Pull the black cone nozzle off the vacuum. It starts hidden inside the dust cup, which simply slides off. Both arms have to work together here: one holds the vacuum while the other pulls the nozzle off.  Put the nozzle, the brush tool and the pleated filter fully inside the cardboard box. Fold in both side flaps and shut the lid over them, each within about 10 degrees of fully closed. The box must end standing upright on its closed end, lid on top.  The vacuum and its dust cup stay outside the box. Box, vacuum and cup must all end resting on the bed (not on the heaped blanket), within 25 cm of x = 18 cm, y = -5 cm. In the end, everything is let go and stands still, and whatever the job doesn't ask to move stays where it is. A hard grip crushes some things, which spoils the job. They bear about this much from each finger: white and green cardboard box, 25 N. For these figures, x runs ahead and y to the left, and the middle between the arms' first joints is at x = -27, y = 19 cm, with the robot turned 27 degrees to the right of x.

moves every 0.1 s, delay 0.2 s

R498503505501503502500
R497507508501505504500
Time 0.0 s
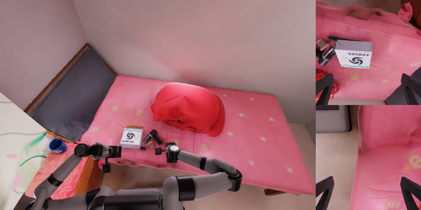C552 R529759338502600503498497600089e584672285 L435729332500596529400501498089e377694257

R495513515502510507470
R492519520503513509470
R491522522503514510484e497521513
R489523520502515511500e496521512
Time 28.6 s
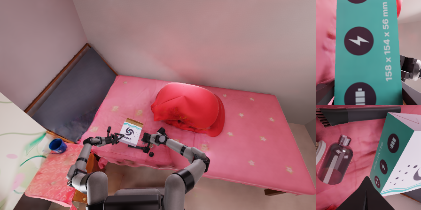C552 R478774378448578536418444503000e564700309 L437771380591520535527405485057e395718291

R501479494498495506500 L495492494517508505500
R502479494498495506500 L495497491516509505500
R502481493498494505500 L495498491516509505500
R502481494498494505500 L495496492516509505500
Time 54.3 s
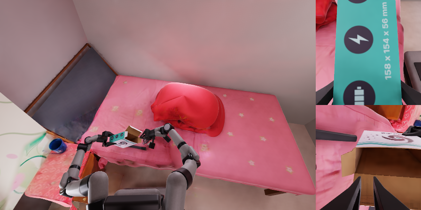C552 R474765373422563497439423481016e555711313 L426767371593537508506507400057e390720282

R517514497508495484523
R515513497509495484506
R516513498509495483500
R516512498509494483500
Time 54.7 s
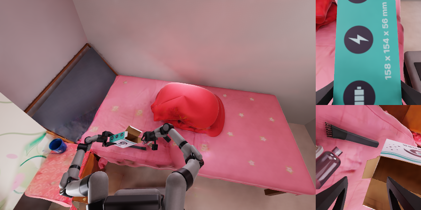C552 R481770372438579501426442466052e558708313 L426767371593537508506507400057e390720282

R516512499509494484500
R515512499509495484500
R515513498509495484500
R514511498508495486500
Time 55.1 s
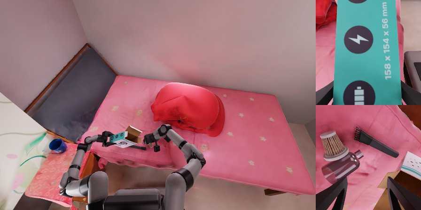C552 R486775371457590508419465453053e559705312 L426767371593537508506507400057e390720282

R511507500505497490500
R509505501505498492500e501492501
R508505500505498492500
R508504500504498492500
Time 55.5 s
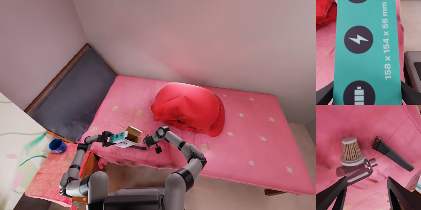C552 R490779370470594514418482446053e560703312 L426767371593537508506507400057e390720282

R508503501504498493500
R506504500503498494500
R506505498503499495500
R506504499503499495500
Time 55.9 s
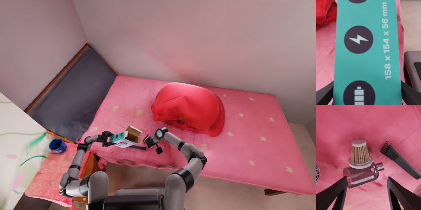C552 R492780370478596518418492443053e560702312 L426767371593537508506507400057e390720282

R505504499503498495500
R505503501502499496500
hold
hold
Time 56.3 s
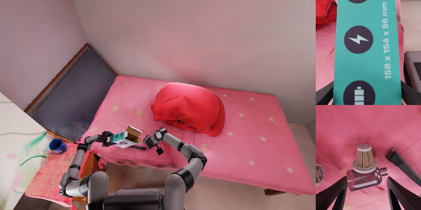C552 R494782370483596521419498442053e560702312 L426767371593537508506507400057e390720282

hold
hold
hold
hold
R500506500
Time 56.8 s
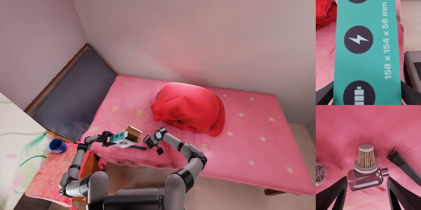C552 R494781370484596522419499442053e560702312 L426767371593537508506507400057e390720282

R500512502501500501500
R500523504502500501500
R497532503501499502500
R494531501
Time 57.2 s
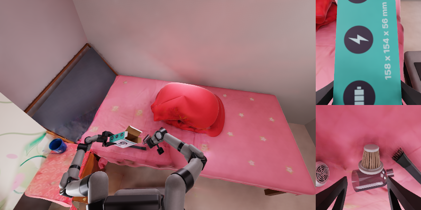C552 R496785373485596525419502442053e559704312 L426767371593537508506507400057e390720282

R494525502
R492518503
R493516503
R494511501
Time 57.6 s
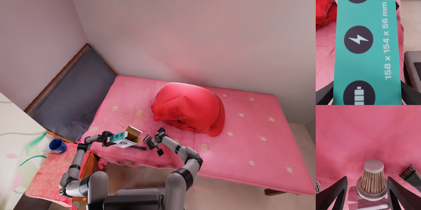C552 R495796374484596525419501441053e555709312 L426767371593537508506507400057e390720282

R495508499
R496504500500500501495e497496503
R497502500500500501495e498495503
R498500499500500501492
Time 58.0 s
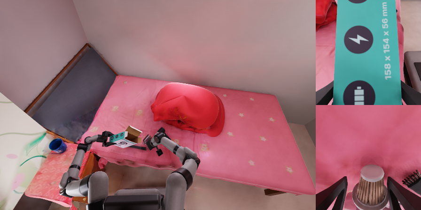C552 R494800374484596524419501441050e553710313 L426767371593537508506507400057e390720282

R498497502500500501492
R499498501500500501492
R498498501500500501492
R499499500500500501492
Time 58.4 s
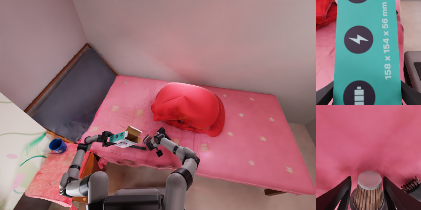C552 R494800374484596524419501441039e553710313 L426767371593537508506507400057e390720282

R499499500500500501492
R499499501500500500492
R499499501500500500495
R500500500500500500495
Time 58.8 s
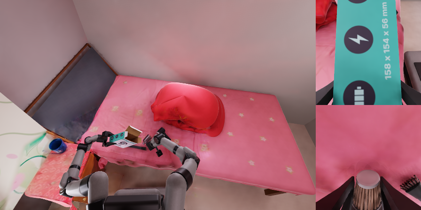C552 R493800374483596524419501441033e553710313 L426767371593537508506507400057e390720282

R500494500500500500506
R502489500
R502476501500500500500
R507470501499501500500
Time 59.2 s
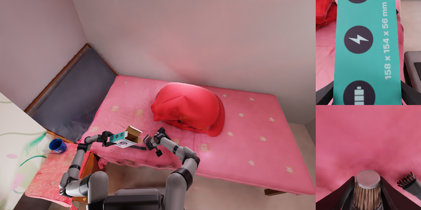C552 R491797373481595524420499440033e554708313 L426767371593537508506507400057e390720282

R502466502497503506500
R497466502494505511500
R496472500491505513500
R493478498490505514500
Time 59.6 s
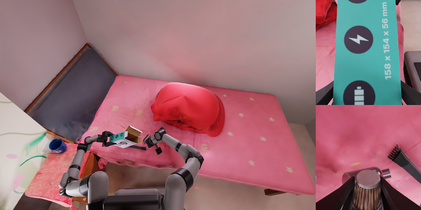C552 R490784374473594520418488445033e557704313 L426767371593537508506507400057e390720282

R491481498490505515500
R493483498490506514500
R493482498491506514500
R492482497491505515500
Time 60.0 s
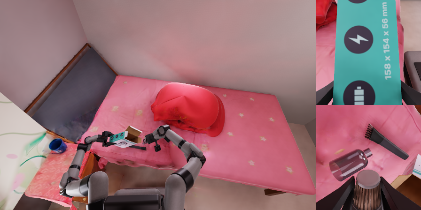C552 R486773374454588510419463454033e559702313 L426767371593537508506507400057e390720282

R492483497490505515500e501497500
R492485497489506514500e500497501
R491484499490506514500
R488482500491505515500
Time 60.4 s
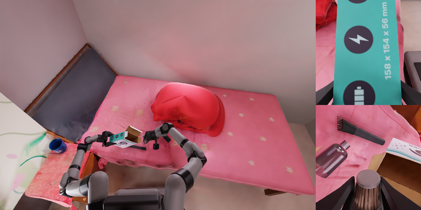C552 R481766373436577501427440468033e559702313 L426767371593537508506507400057e390720282

R485486499491505515500
R482491497490505515500
R485497496493503511500
R491499498496502506500
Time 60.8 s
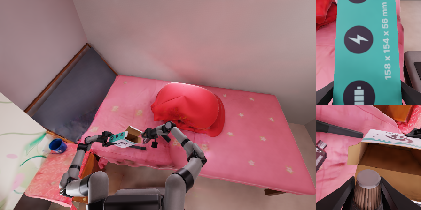C552 R476758373421562498440422482033e559702313 L426767371593537508506507400057e390720282

R495499499497502504500
R495499500498501503500
R497502500
R498501500
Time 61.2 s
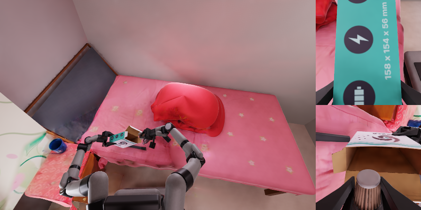C552 R473757373417556497445418487033e558705313 L426767371593537508506507400057e390720282

hold
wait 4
R496504498
R492507497499501501500
R486512497
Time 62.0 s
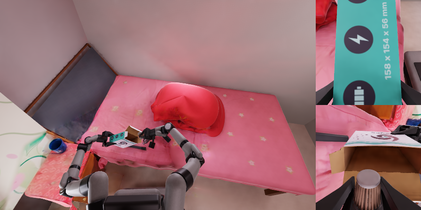C552 R472757373417555497445417487033e557706314 L426767371593537508506507400057e390720282

R481515497
R478517497
R479518498 Le498493503
R480517499 Le497492504
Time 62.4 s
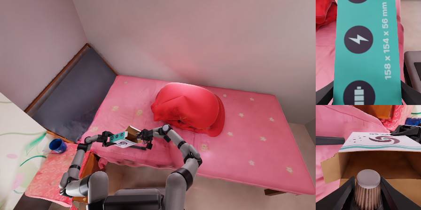C552 R466762372416554498447416488033e554709314 L426767371593537508506507400057e390719282

R480516499 L499498502
R480514498 L501496502
R479511497 L505497501
R481504497 L505499500
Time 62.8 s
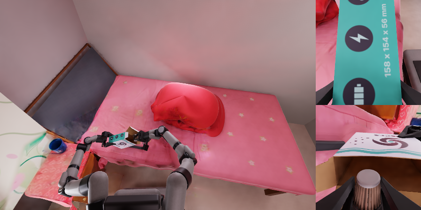C552 R461769373417556499445418489033e548713315 L425767371592538508506507400057e390718282

R484499497 L504500499
R496502500500500500516 L497502500
R502504501500501499516 L496501500e498494502
R502502500500500499510 L497501500e498494502
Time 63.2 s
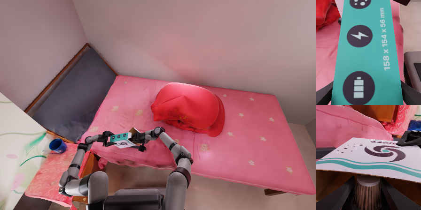C552 R454769371416554497447416489038e544715316 L427766371593536507505508400056e390718283

R501502500 L497500500
hold
R501502500
hold
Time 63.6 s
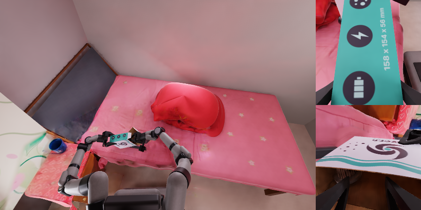C552 R454770371416554497447416489047e544715316 L427767371593537507505507400056e389717283

R507497500
R513493500
R523487500
R529481500
R520487500
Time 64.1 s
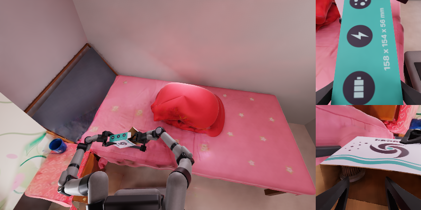C552 R459768371416554497447416490047e547713315 L426766371593537508505507400056e389716283

R521489499499501499500
R526485498498501500500
R522490498
R522499499493506499500 Le499494503
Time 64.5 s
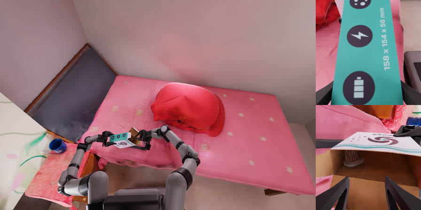C552 R467761371415553497448415491047e554709313 L426767371593537508505507400056e389716283

R519502495487511500500 Le499494504
R517508494485512499500
R517512497486513499500 L499498502
R513511498486513500500
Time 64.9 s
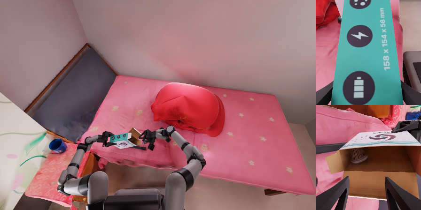C552 R475762370415553499447416510047e561706311 L426767371593537508505507400056e389715284

R513512496485512500500
R512511496485512500500
R512512495485512499500 L501502499
R512512494485512499500 L501500499500499497500
